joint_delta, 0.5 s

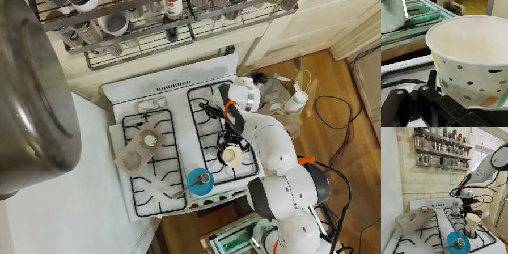R joints -3 44 -10 -97 24 71 8, 398 16 82, -80 50 -34, 53 85 0, 78. Camera 474 177 1232, 10 -5 -99, -42 -91 0

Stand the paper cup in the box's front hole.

R501473495494501479508499
